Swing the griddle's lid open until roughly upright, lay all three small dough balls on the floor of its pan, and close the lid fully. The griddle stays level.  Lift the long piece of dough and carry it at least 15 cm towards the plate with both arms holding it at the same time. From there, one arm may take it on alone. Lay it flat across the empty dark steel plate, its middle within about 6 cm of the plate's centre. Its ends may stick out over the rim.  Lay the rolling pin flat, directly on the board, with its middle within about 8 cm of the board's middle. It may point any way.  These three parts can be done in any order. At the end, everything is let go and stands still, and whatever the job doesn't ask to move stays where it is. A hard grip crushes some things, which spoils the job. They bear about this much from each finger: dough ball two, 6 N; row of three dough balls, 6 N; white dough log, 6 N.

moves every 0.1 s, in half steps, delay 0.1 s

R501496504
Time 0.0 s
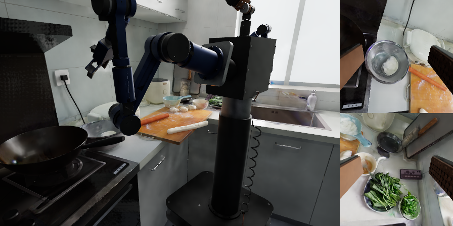C518 R605519635445562556540461583076 L424520450445563554539462584076

R502490512501500504500
R505478526500502510500
R506466535499502518500
R508460545500502522500
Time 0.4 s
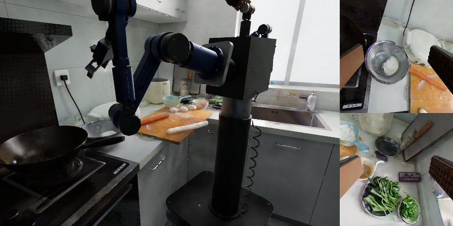C518 R606514641441557557545464582076 L424520450445563554539462584076

R505454552497502527500
R504456558495500529500
R503458562493498532500
R494460560490496532500
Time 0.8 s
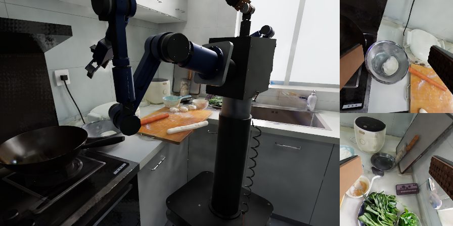C518 R607504654430544556553478582076 L424520450445563554539462584076

R484464558490492534500
R475474553489486530500
R459476546487480529500
R437462536488476533500
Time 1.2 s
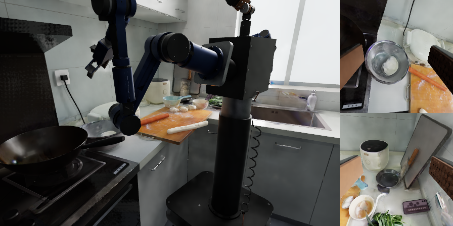C518 R602498666417531546548498588076 L424520450445563554539462584076

R425464526489472528500
R419462512492468524500
R409452500494466521500
R406448488495464519500
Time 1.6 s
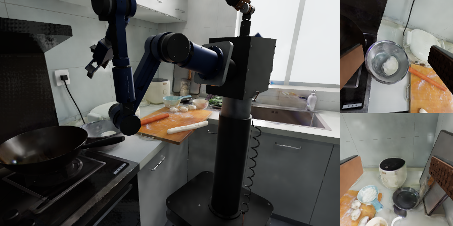C518 R585490671405517525527512596076 L424520450445563554539462584076

R408442476499464516500
R415442466502466514500
R426442460504468511500
R440450462505472507500
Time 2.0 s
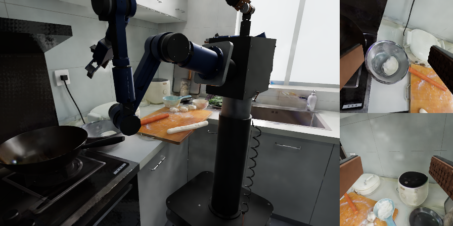C518 R566479665400507500501513599076 L424520450445563554539462584076

R453456466505478507500
R466466471505484505500
R485482482504490501500
R496492491
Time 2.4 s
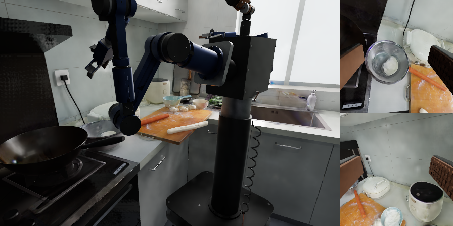C518 R558472659401504488488510599076 L424520450445563554539462584076

hold
hold
hold
hold
hold
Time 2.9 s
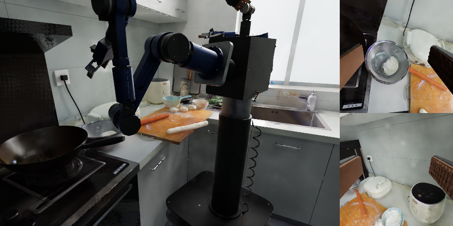C518 R558471659401504487488510599076 L424520450445563554539462584076

hold
R496500503
R488494510498500502500
R475490519497500505500
R460486527495498507500
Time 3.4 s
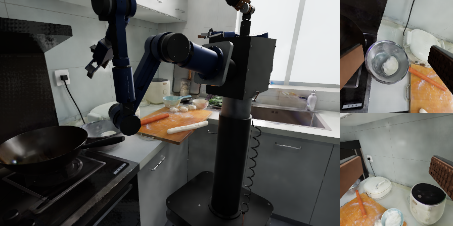C518 R556470661401503487487510599076 L424520450445563554539462584076

R447482534494496509500
R436480538494496509500
R420478543492496510500
R408478543490496510500
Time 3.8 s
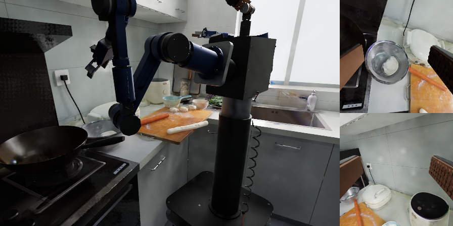C518 R541466669401495485484515598076 L424520450445563554539462584076

R395480539488496510500
R384480535484496511500
R373484529482496511500
R363490520481496509500
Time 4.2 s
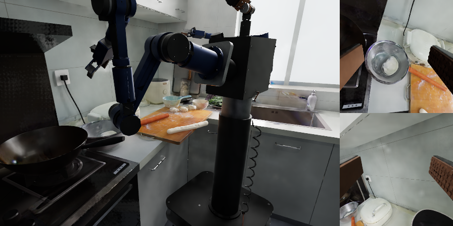C518 R517462678402485485481525595076 L424520450445563554539462584076

R360498513481496507500
R351504498479496506500
R349512486476496502500
R347520472476496500500
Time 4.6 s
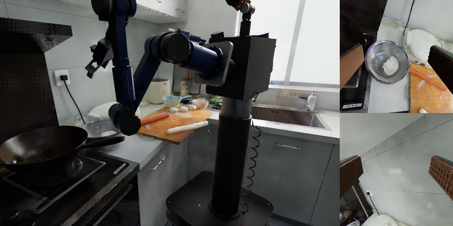C518 R485463679403478486478539590076 L424520450445563554539462584076

R350528456475496498500
R353538441477498496500
R361546429476498492500
R369554416478496490500
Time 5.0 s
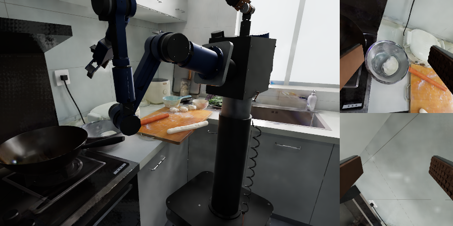C518 R453470669403479489479555581076 L424520450445563554539462584076

R384556407480496489500
R396562395481494487500
R410564394483496485500
R424564394485496484500
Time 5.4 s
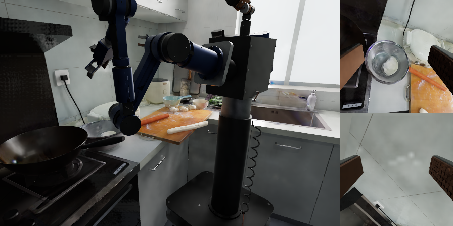C518 R430483648401487490484568572076 L424520450445563554539462584076

R439562395489496486500
R450560399491498485500
R464552413492498487500
R477542427492498489500
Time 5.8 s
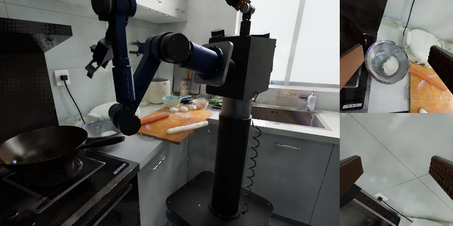C518 R419496627401497488490574566076 L424520450445563554539462584076

R483536438496498491500
R490526453497498492500
R494514477
R498506490
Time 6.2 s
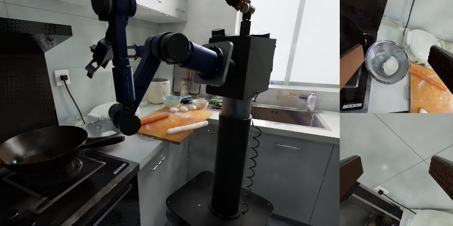C518 R416502617401502488494576564076 L424520450445563554539462584076

hold
hold
hold
hold
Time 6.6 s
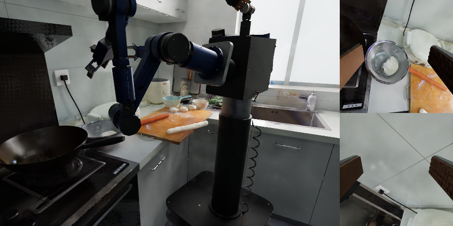C518 R416502617401502488494576564076 L424520450445563554539462584076

R500502498
R498512490493500497500
R498526478484500493500
R498540468480500489500
R499552458473500486500
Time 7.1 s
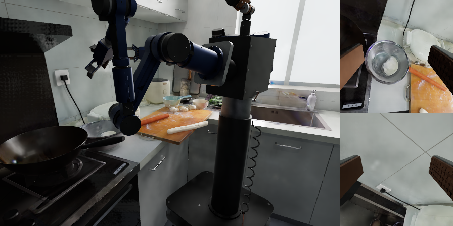C518 R416507613401506487498582557076 L424520450445563554539462584076

R501564447468502481500
R505574436464502480500
R511582427460502479500
R520594419455504474500
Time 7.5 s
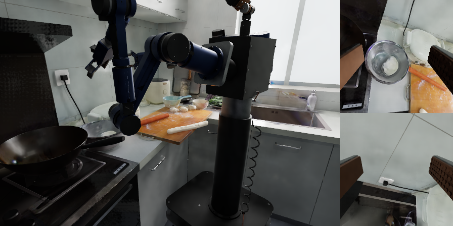C518 R417522600402517486512594531076 L424520450445563554539462584076

R529598412454506470500
R540602404454508468500
R551604401454510468500
R565606395453512466500
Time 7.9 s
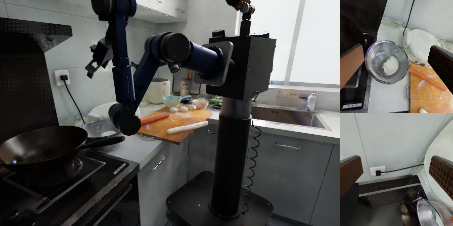C518 R425544580408534483536593494076 L424520450445563554539462584076

R578608393455514463500
R592604390455516461500
R603596394458516461500
R617594394462518460500
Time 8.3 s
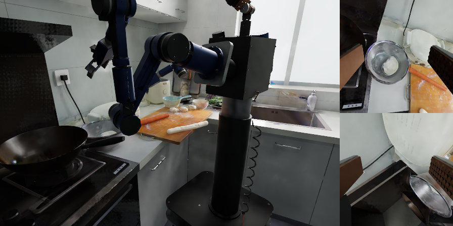C518 R445567557418554479557571459076 L424520450445563554539462584076

R626586400466518459500
R630576408469520461500
R636566417473522462500
R642560422477520463500
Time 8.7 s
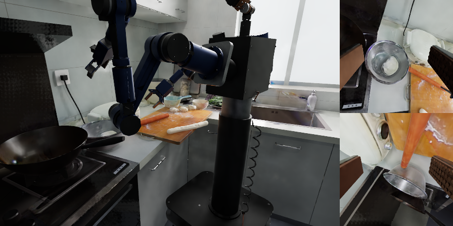C518 R473584538434571476565539435076 L424520450445563554539462584076

R640550432480520467500
R638540443484520468500
R634534454487518470500
R625526461489516473500
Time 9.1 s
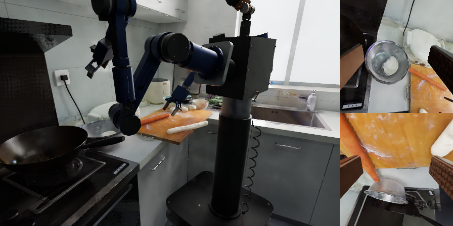C518 R502594525449582476560514421076 L424520450445563554539462584076

R609518472494516479500
R599514476496514480500
R584510481495510485500
R567506488498508488500
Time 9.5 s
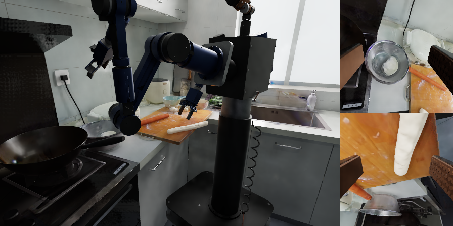C518 R524597520459588477552502414076 L424520450445563554539462584076

R548504494498506490500
R528502495499502494500
R510500500
hold
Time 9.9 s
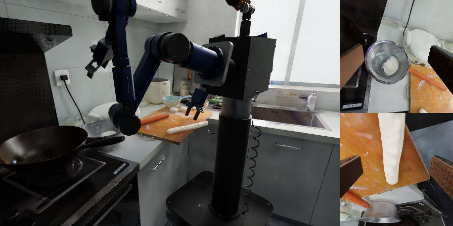C518 R530598520462590478549499413076 L424520450445563554539462584076

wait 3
L498498498
L491494495500496500500
L482488493498492502500
L476482488496490503500
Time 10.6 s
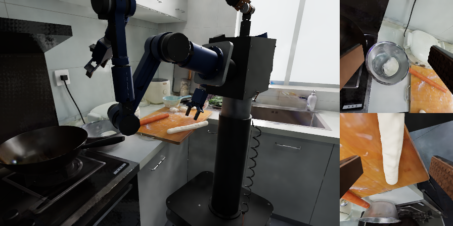C518 R530598520462590478549499413076 L422519449442563553537463585076

L471476487496486503500
L468470491497486505500
L467466500497486505500
L468464512496486503500
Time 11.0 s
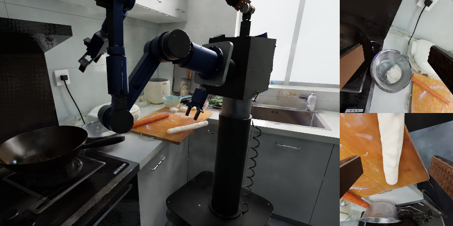C518 R530598520462590478549499413076 L415512448436561546528464589076

L472468525496490503500
L479474542496494501500
L486486559497494496500
L498502578497498492500
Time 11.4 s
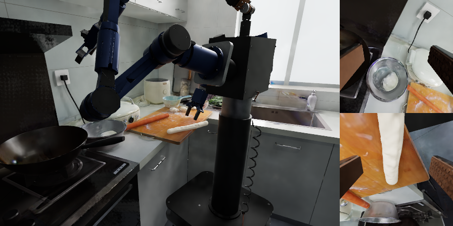C518 R530598520462590478549499413076 L410506457433562541522463590076

L511524594496500487500
L523546606495502483500
L538576609496502476500
L557604614496502468500
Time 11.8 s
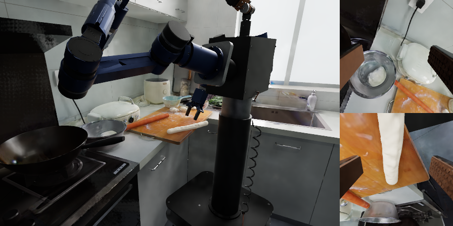C518 R530598520462590478549499413076 L415514480442570541517461590076

L576626608495502460500
L596644595492498457500
L614658579492494453500
L631664564491492449500
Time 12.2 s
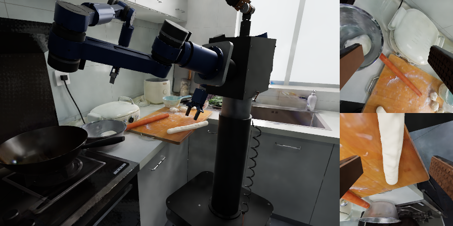C518 R530598520462590478549499413076 L435543502467586539501459591076

L642662546489488447500
L651654528487486448500
L657642513485484448500
L654626499483482450500
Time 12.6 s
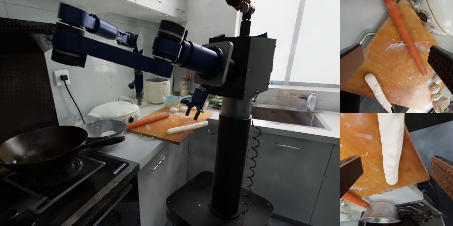C518 R530598520462590478549499413076 L466575510499595530476471593076

L649606490482480456500
L632582487483482462500
L619566485486486466500
L593548483487486474500
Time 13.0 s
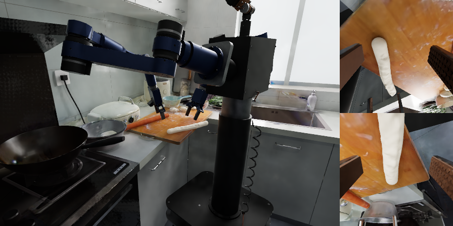C518 R530598520462590478549499413076 L494593508525595521457491590076

L571534485491490481500
L539518493496494489500
L514506498
hold
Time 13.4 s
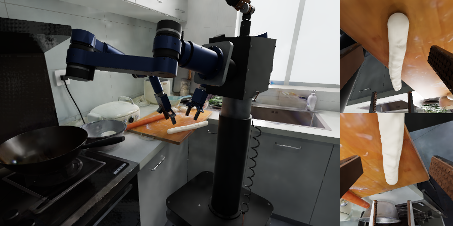C518 R530598520462590478549499413076 L504598506532593518452499588076

hold
hold
hold
R498512500500500500480 L502510502498500500481
R497524505500502500480 L505522505500500500481
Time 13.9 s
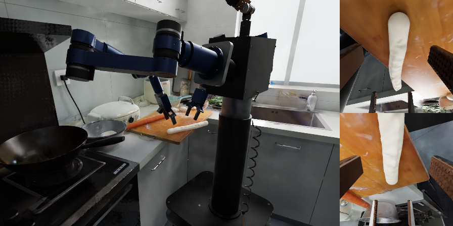C518 R530598520462590478549499413071 L504598507533593518452500588071

R497528505500502500485 L507528507500500500486
R497526505 L507526503
R497524505 L509524503
R498526502 L507524505
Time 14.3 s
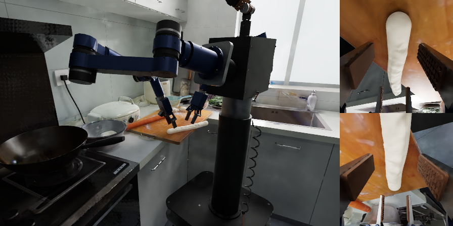C518 R529604522462590479548500412054 L506604508532593518452500588055

R500528498 L507526505
R500528498 L509528505
R500528498 L509528505
R502526498 L507524503
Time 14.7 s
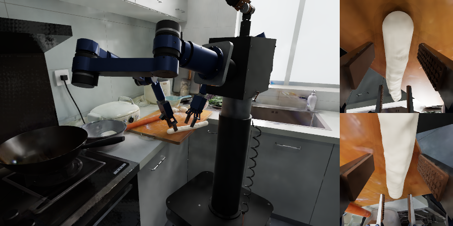C518 R529610522462590479548500412054 L507609509532593518452500588055

R502514498500500500481 L504512501500500500478
R502504498500500500481 L502502500500500500478
R500500500500500500486 L500500500500500500485
hold
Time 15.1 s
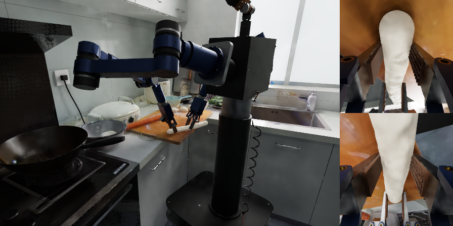C518 R529611521462590479548500412034 L507611509532593518452500588031

hold
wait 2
R500500500500500500494 L500500500500500500495
R500500500500500500494 L500500500500500500495
R500500500500500500495 L500500500500500500495
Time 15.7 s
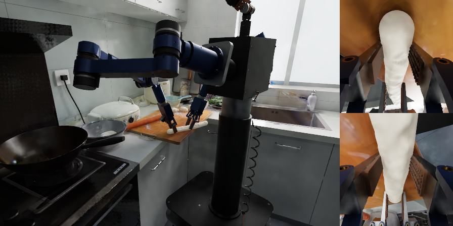C518 R529611521462590478548500412031 L507611509532593518452500588028

hold
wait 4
R500478500 L500478500
R500456500 L500456500
R498438500 L498438502
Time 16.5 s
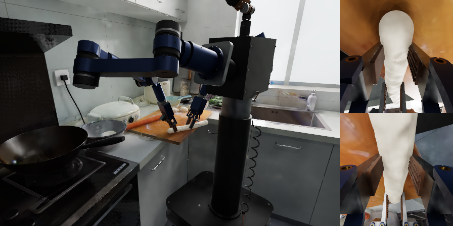C518 R529607521462590478548499412031 L508607509532593518452500588028

R496428501 L498430502
R496456503 L498458502
R498490502 L498490502
hold
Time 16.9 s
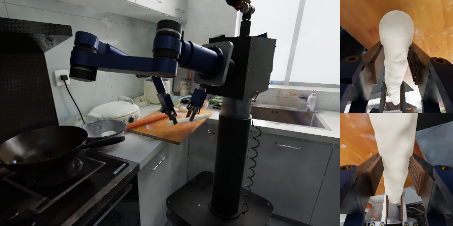C518 R529598521462590479548500412031 L507598509532593518452500588028

hold
R499482527 L501482528
R500466555 L500466555
R496452580 L500452577
R496442590 L500444589
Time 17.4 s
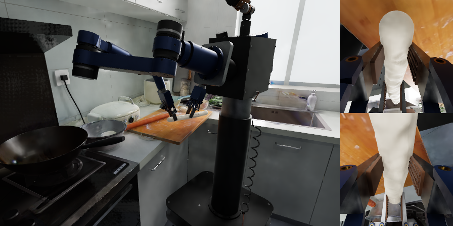C518 R529592531462590478549499413031 L508592519533593518451501587028

R495438598 L500440593
R495442596 L502440591
R495440596 L500440593
R495438596 L500442593
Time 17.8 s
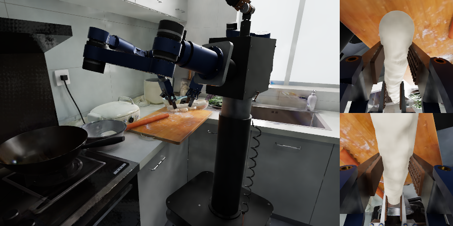C518 R529580550462590478549500413031 L507579538533593518451501587028

R495438598 L500442593
R495438596 L500440593
R496464556 L502466555
R499490514 L506494511
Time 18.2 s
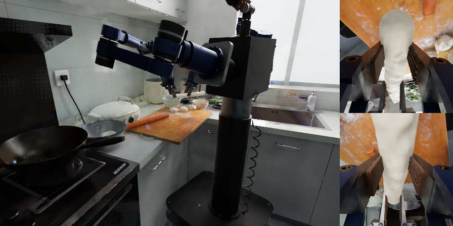C518 R528569567462590479549500413031 L507568556532593519451500587028

hold
hold
hold
hold
L500500500500500500531
